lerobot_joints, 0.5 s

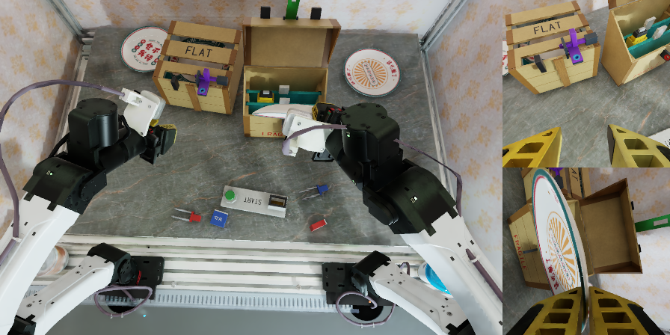R joints 34 62 68 -37 12 -59, 296 -140 322, 81 32 -50, 58 -22 79, 5. L joints -17 60 57 -35 6 6, 300 178 249, 70 -36 -62, -46 -89 0, 37. Camera 10 -29 844, 32 2 -95, 3 -100 -1
{"right_j1.pos": 34.5, "right_j2.pos": 61.6, "right_j3.pos": 68.3, "right_j4.pos": -37.3, "right_j5.pos": 12.2, "right_j6.pos": -59.4, "right_grip.pos": 5, "left_j1.pos": -16.5, "left_j2.pos": 59.9, "left_j3.pos": 56.9, "left_j4.pos": -35.0, "left_j5.pos": 6.0, "left_j6.pos": 6.0, "left_grip.pos": 39}

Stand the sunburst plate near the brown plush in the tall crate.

{"right_j1.pos": 36.6, "right_j2.pos": 67.0, "right_j3.pos": 68.0, "right_j4.pos": -25.4, "right_j5.pos": 19.3, "right_j6.pos": -64.6, "right_grip.pos": 0, "left_j1.pos": -16.5, "left_j2.pos": 59.9, "left_j3.pos": 56.9, "left_j4.pos": -35.0, "left_j5.pos": 6.0, "left_j6.pos": 6.0, "left_grip.pos": 38}
